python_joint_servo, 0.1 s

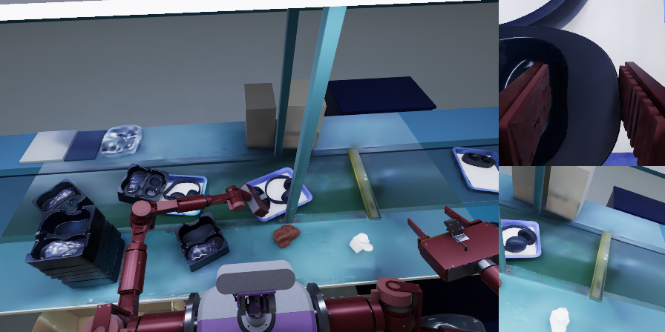R joints 141 19 -40 -115 123 107 25, 180 -479 589, 92 3 -38, 14 -96 26, 92. L joints -2 87 20 -76 -94 36 -6, 576 -103 64, 21 -54 -81, -93 -37 1, 31. Camera -128 17 1215, 65 -4 -76, -7 -100 -1
right.servo_j([2.454, 0.338, -0.706, -2.015, 2.148, 1.873, 0.442])
right.gripper.move(0.092)
left.servo_j([-0.039, 1.524, 0.342, -1.333, -1.636, 0.628, -0.103])
left.gripper.move(0.031)

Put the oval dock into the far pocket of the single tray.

left.servo_j([-0.072, 1.473, 0.279, -1.372, -1.716, 0.694, 0.023])
left.gripper.move(0.000)
